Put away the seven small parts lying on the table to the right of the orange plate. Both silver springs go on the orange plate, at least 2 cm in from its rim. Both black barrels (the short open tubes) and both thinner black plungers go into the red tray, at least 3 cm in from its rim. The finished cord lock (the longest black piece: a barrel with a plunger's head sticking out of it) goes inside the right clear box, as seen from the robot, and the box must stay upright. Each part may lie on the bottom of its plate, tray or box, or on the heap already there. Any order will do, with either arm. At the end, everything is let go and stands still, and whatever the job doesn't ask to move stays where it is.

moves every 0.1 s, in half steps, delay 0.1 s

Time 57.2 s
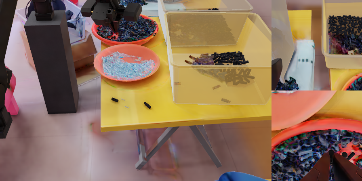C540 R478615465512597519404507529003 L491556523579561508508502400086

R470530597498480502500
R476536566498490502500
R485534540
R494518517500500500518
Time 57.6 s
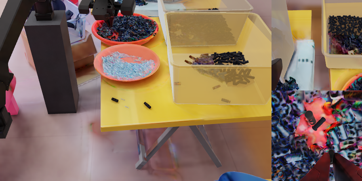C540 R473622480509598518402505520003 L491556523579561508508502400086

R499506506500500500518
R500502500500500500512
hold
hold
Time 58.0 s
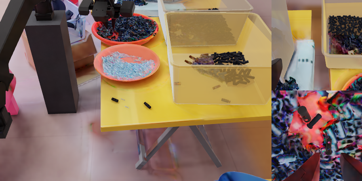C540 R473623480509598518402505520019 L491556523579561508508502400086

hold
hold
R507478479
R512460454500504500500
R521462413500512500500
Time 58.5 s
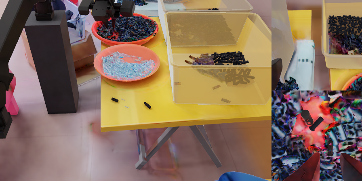C540 R474620478509598518402505521019 L491556523579561508508502400086

R527476384500520500500
R531492367502526502500
R529500365504530501500
R527504367504534499505
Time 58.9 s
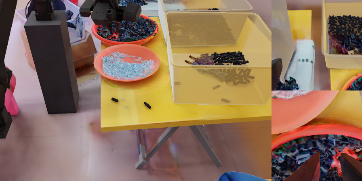C540 R479615455512598518406505534019 L491556523579561508508502400086

R529504367504536499505
R529504367504536499507
R529504365506536499505
R527506365506536499507
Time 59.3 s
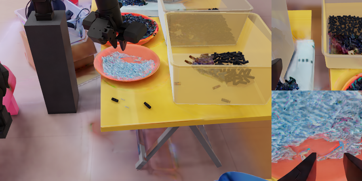C540 R486615424518597517420504559029 L491556523579561508508502400086

R527508367506534501500
R538512370506530501500
R548516375506528499500
R560526389504522499500
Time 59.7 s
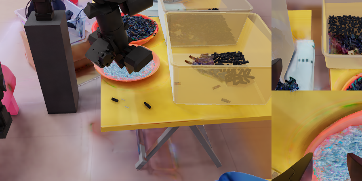C540 R492616401521596518433501574032 L491556523579561508508502400086

R568534404504518499500
R558530436502508500500
R543524458
R520512483
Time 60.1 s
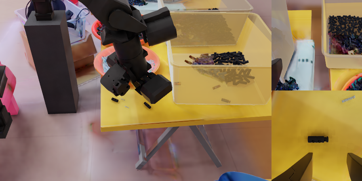C540 R504622384523596518441499581032 L491556523579561508508502400086

R507504495
hold
hold
hold
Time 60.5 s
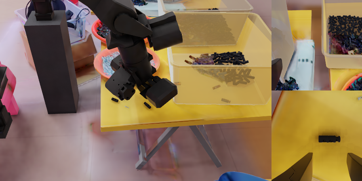C540 R505623384523596518440499580032 L491556523579561508508502400086

hold
R500514500
R500526500
R500528500
R500524500
R500518500
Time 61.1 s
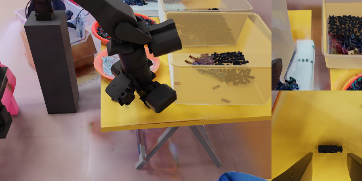C540 R505627383523596518440499580032 L491556523579561508508502400086

R500514500
R500508500500498500495
R500506500500498500495
R500504500500500500492
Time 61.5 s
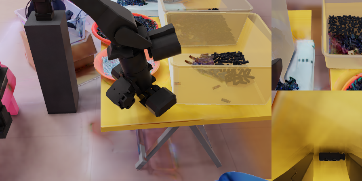C540 R505629383523596518440499580024 L491556523579561508508502400086

R498502502500500500492
R498502500500500500495
R496504501500498502492
R496504501500500502495
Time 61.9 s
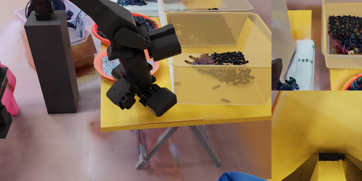C540 R506629383524595518440500580021 L491556523579561508508502400086

R500502500500500500495
R498494500500500502506
R496484501
R498470502
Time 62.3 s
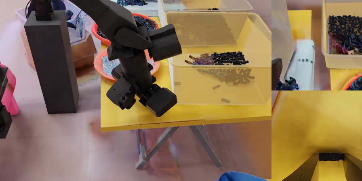C540 R505628383522596518440498580021 L491556523579561508508502400086

R502458500
R506464499
R504474499
R504486499
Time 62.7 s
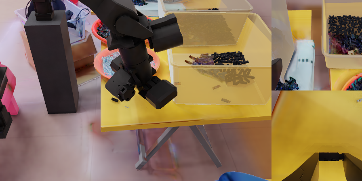C540 R505623384522596518440498580021 L491556523579561508508502400086

R502492500
R502496498
R502496498
R502496500
R502496500
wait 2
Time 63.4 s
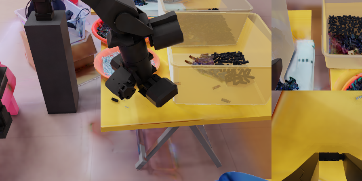C540 R505622384522596518440499580021 L491556523579561508508502400086

hold
hold
R494468501
R488440500
R484400502495484495500
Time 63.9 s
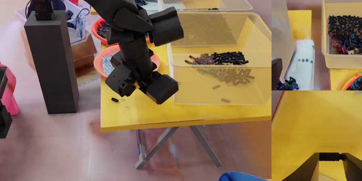C540 R505618384523596518440499580021 L491556523579561508508502400086

R476382501491466491500
R489386507482442482500
R502404514477428479500
R519426526473420477500
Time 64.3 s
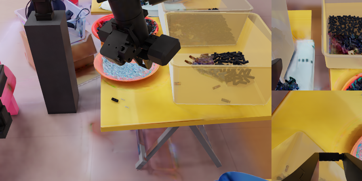C540 R503594385526595518417513554021 L491556523579561508508502400086

R532438530473420477500
R543458535473420479500
R551468538471422480500
R553482537469422478500
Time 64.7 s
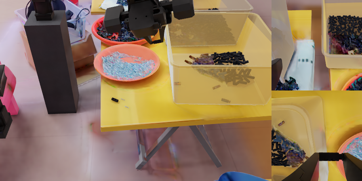C540 R511584393530594518405531498021 L491556523579561508508502400086

R556488539469422478500
R557494537469422478500
R557494539469422478500
R557496539467424478500
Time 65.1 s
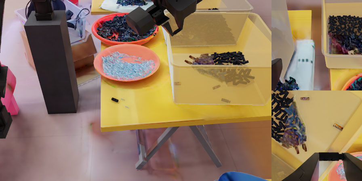C540 R523583400535592518427539443021 L491556523579561508508502400086

R560496541465424478500
R566504544464426474500
R570512545466426470500
R573542547468432472500
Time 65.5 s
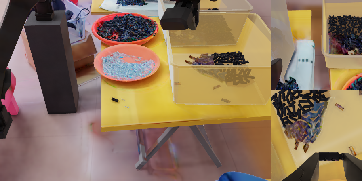C540 R535584409541589518474530408021 L491556523579561508508502400086

R575568547469438476500
R561600536481466490500
R546620524490488503500
R532626514497502508500
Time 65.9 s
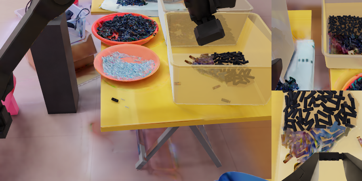C540 R547603416544588518503519402021 L491556523579561508508502400086

R526620511497500506500
R517592506
R511566505
R506530503500500500514
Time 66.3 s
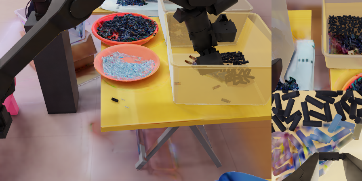C540 R550621417541590517503517402021 L491556523579561508508502400086

R502510502500500500511
R500500500500500500507
hold
hold
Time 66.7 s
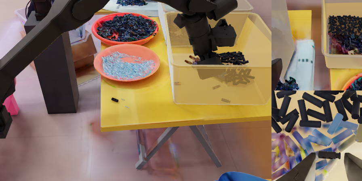C540 R550623417541590517503517402030 L491556523579561508508502400086

hold
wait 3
R494472499
R489444495
R483404494501500496500
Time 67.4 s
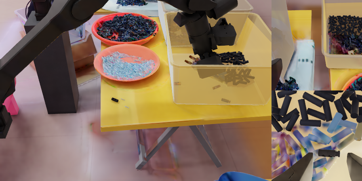C540 R549620417541590517503517402032 L491556523579561508508502400086

R479382491503500492500
R466376486503500492500
R458380483503500494500
R432406473501504506500
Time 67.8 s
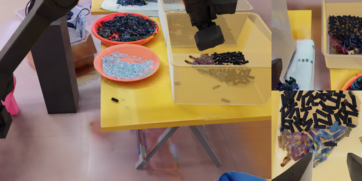C540 R544594415545587519503519402032 L491556523579561508508502400086

R411426463500510516500
R393460455499516526500
R385486452498522531500
R381504451498526533495
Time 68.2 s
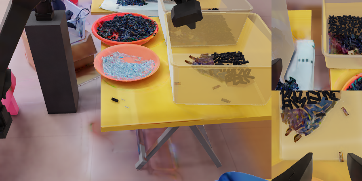C540 R527583408536592515493518402032 L491556523579561508508502400086

R381510451498528531495
R381522453498528529495
R383532451498530529500
R398558457495528527495
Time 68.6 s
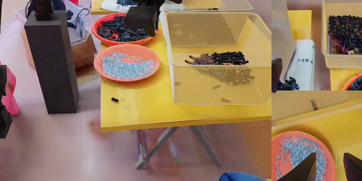C540 R500586397516599507468511406018 L491556523579561508508502400086

R411580463495528525500
R436604474495524521500
R458616483494520517500
R474616489497512508500
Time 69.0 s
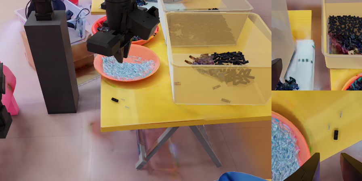C540 R487602392503600502453503412019 L491556523579561508508502400086

R479610493
R487584496
R492560497
R498528498
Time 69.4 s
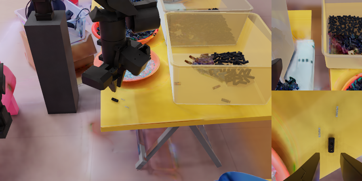C540 R483621390501600501449501414019 L491556523579561508508502400086

R498508498
hold
hold
hold
